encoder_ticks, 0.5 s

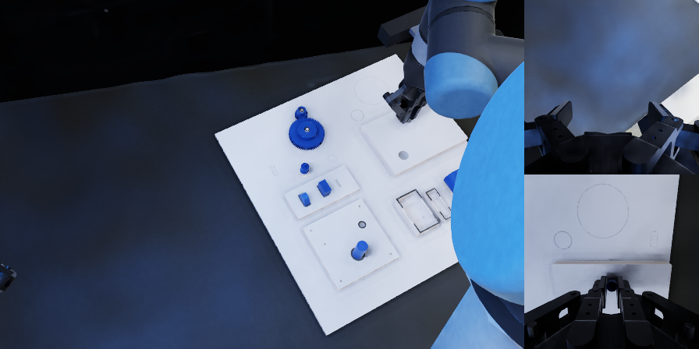R joints -204 -69 113 -133 -90 -39, 544 -342 45, 0 0 -100, 26 -97 0, 11. L joints -205 -116 115 -89 -91 19, 334 241 304, -1 -1 -100, -68 -73 1, 85. Camera 148 -1 748, 43 -9 -90, -21 -98 0
-269,1265,3329,529,1023,1609,11,-280,733,3359,1032,1016,2260,85

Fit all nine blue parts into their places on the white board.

-269,1243,3318,561,1023,1610,0,-280,733,3359,1032,1016,2260,85
